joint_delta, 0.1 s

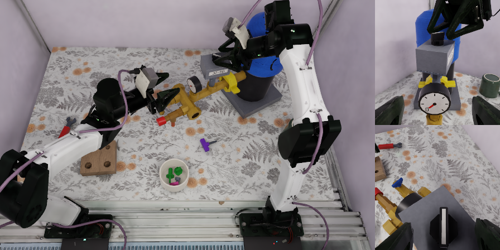R joints 8 111 127 -72 -48 -49, 424 -128 340, 28 78 -56, 94 -33 2, 51. L joints -29 81 48 34 30 -1, 342 22 308, 52 -85 1, -85 -52 1, 59. Camera -161 4 956, 49 -4 -87, -1 -100 4

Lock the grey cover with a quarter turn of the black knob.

R506495501504506509501 L500500500500500500501
